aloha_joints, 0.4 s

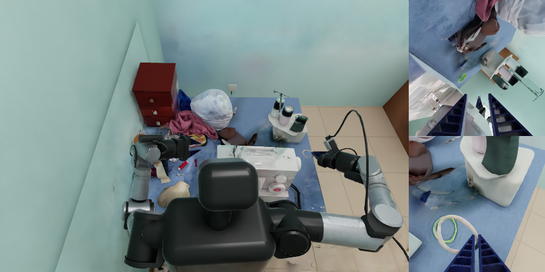R joints 28 -88 -19 -81 34 -47 14, 380 -527 158, 71 35 -61, 45 -89 1, 7. L joints -31 23 5 -113 68 86 -5, 430 43 196, 37 -75 -55, 74 -12 66, 30. Camera -159 40 1179, 55 -2 -83, -6 -100 -1
[-0.544, 0.409, 0.085, -1.965, 1.195, 1.506, -0.085, 0.29, 0.495, -1.535, -0.324, -1.405, 0.599, -0.824, 0.241, 0.07]

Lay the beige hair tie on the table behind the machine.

[-0.385, 0.369, 0.100, -2.052, 0.934, 1.582, -0.619, 0.30, -0.033, -1.540, 0.362, -1.300, 0.740, -0.657, 0.383, 0.00]
